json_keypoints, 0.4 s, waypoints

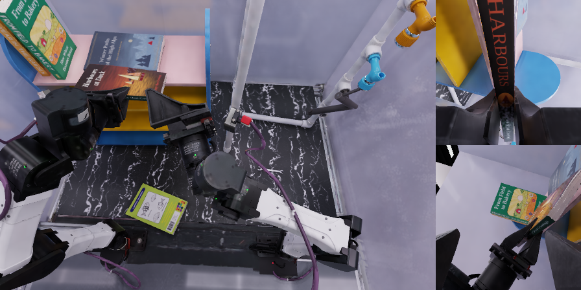R 239 72 531, 91 34 23, 27 -9 -96, 96. L 305 190 477, 94 7 -33, 34 -5 94, 14. Camera -28 -41 903, 44 0 -90, 4 -100 2
{"right": {"points": [129.5, 31.8, 504.3, 223.4, 77.6, 586.9, 254.9, 66.8, 476.0]}, "left": {"points": [192.5, 181.7, 516.7, 310.9, 188.9, 492.3, 299.6, 190.7, 460.8]}}

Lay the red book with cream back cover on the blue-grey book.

{"right": {"points": [137.6, 28.2, 491.3, 237.9, 74.0, 566.3, 264.5, 48.6, 455.8]}, "left": {"points": [186.2, 188.3, 533.2, 304.2, 199.2, 511.7, 299.0, 198.9, 492.4]}}
